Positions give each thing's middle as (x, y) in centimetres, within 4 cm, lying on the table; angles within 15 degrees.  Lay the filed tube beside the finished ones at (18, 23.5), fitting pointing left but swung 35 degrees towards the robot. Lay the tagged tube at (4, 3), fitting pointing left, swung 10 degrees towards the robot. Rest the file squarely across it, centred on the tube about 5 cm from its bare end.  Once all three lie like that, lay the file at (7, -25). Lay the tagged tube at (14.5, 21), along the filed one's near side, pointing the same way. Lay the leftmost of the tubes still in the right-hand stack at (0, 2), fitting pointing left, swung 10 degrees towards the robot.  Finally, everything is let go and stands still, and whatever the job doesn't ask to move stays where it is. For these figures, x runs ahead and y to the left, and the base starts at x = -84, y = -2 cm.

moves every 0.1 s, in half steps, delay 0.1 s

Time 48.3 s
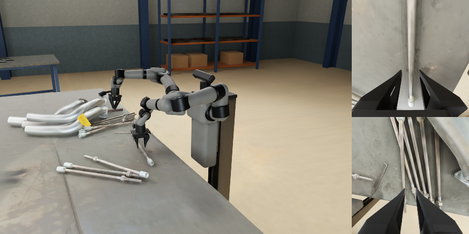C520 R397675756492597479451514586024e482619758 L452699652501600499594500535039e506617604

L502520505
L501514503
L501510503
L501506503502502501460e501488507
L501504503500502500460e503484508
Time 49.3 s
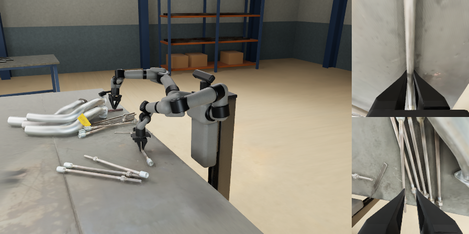C520 R397675756492597479451514586024e482619758 L452704653501600500594499534013e506618605

L500456500e513458511
L496430503
L495416497
L496442498
L497476496
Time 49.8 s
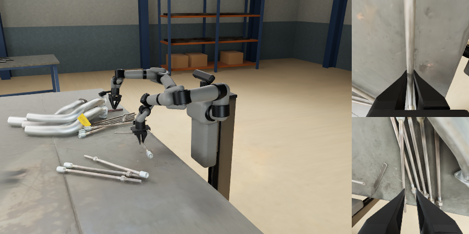C520 R397675756492597479451514586024e482619758 L452692654500600499594500534013e508610607

hold
hold
hold
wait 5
R506506487 L496498480500492500490
R512516475 L492498458500484500490
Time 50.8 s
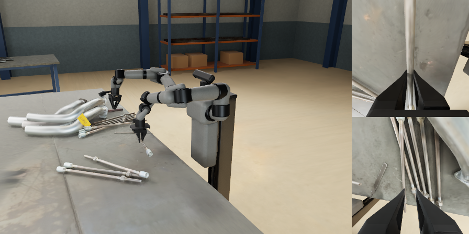C520 R397675756492598480451514586024e482619758 L452690653500600500594500534013e510608606

R520530456 L483498418498472499490
R522538446498502499500 L473496388497464501490
R514536458 L470496367498456504490
R504530470 L474498364499454502490
R500522487 L473498361499454502490
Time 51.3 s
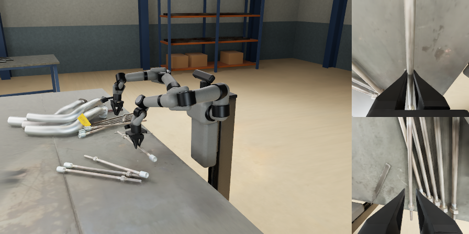C520 R402684748492598480453514587024e484618758 L448691631501600500582499558013e514610599

R501514489 L471494365499456502490
R499506493 L475504385499462502490
R499506493 L478516404497468501490
R499504493 L488540447498482499490
R501502494 L493554479497494501490
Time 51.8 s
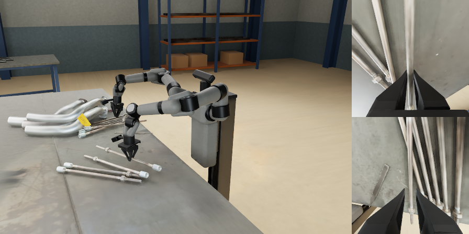C520 R401686747492598480453514587024e483619758 L443694602502600501558498582013e516614594

R500500496 L493546501
R500502496 L493530505e491508504
R500500496 L491508504e493496510
L490496502
L491494500
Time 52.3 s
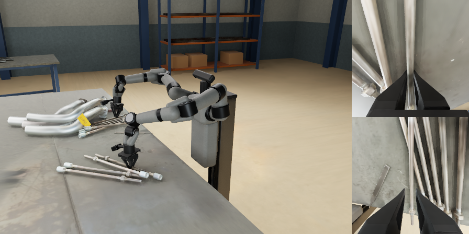C520 R401687746493598479452515587024e483619758 L443704601502600501557498582013e514619593

L492492498
L494492499
L494492499
L494492499
L494492499
L496494498
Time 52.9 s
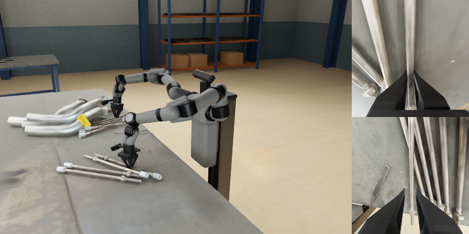C520 R401687746493598479452515587024e483619758 L443704601501600501557499582013e514619593

L498494499
L498496499
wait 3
R502504501
R504512500499498502500
R507518499
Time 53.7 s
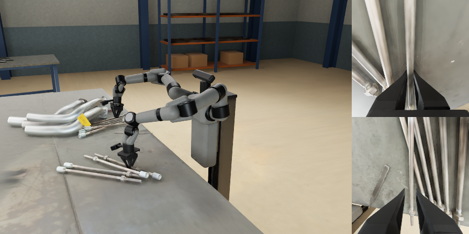C520 R402688746492597479452515586024e483619758 L442703601501600500557499582013e514619593

R505512503502498501500
R500506504
R502510501
R502512501
R500510500
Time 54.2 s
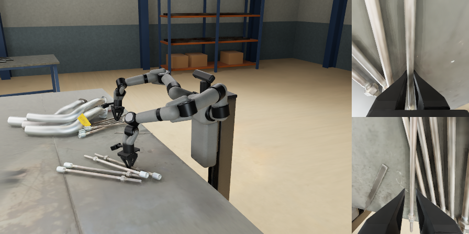C520 R402692746492598479450514586024e483619758 L442703601501600500557500582013e514619593

R500506500
R500504500
hold
hold
hold
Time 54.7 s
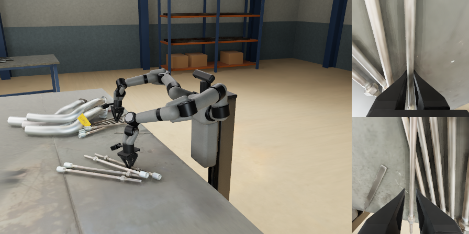C520 R402693745491597479450514586024e483619758 L442703601501600500557500582013e514619593

hold
hold
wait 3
R497504496 L500498500500500500519
R494512495 L501496498500500500519
R493516492501502498500 L500496500500500500517
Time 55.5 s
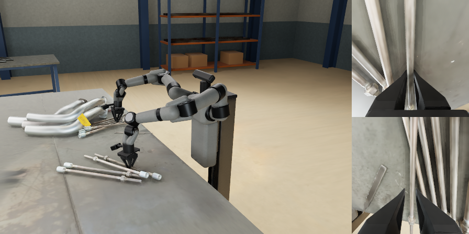C520 R402695745492597479450514585024e483620758 L442703601501600500557500582022e514619593

R490512497
R488506496 L502478501
R491512496 L502458501
R491510496 L504422487500502500500
R490508497 L512400477500506500500
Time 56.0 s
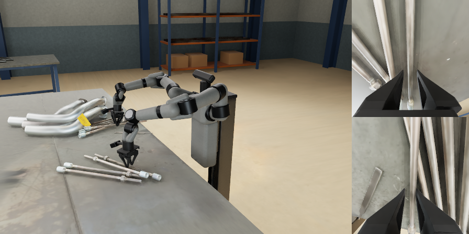C520 R402701743494598480451515586024e481625758 L442698602501600501557499582031e516615594

R491500500 L525402432499516502500
R490496502 L534416405498524504500
R491490500498502504476 L548438385497524501500
R491490500498502504476 L549448388499524502500
R493488501499502502489 L537458416500522500500
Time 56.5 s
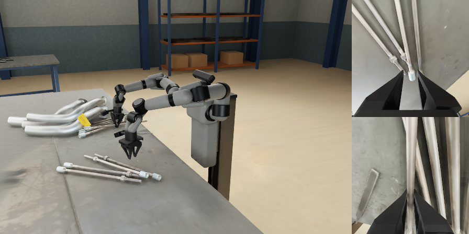C520 R402703743494598480452515586012e480627758 L449679584500600501571499570031e529602593

R493488501499500502489 L530468435500516500500
R493488501499500502489 L516484468500508500500
R493488501 L509494487
R493470501 L504498496
R496452500 L504498497
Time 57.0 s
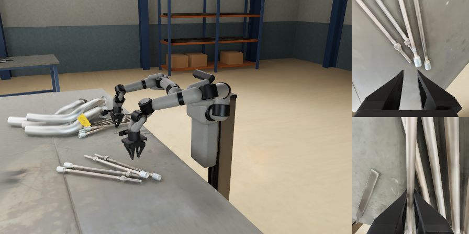C520 R401703743494598479452515586012e480627758 L454674574500600501578500562031e537599590

R496430500 L504498497
R490408502 L504498497
R488428501502500505490 L504498497
R493462501 L504498497
R500488500 L503498499
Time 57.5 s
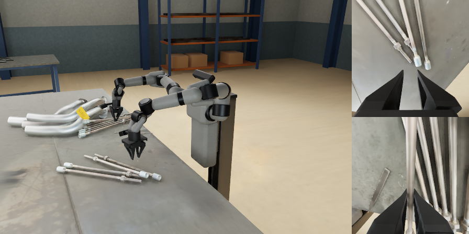C520 R400692743493597479452515586012e481624758 L454674574500600501578500563031e537599590

R502490501
R502490501
R500490500
R500492500
R500492500
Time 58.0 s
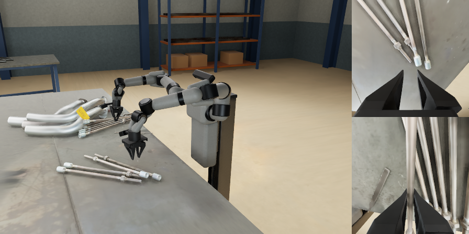C520 R401692743493598479452515587012e481623758 L454674573500600501578500563031e537599590

R498492499
R498492499
R498496499
R498496499
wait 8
R511498483502490501490
R521498466502480501490
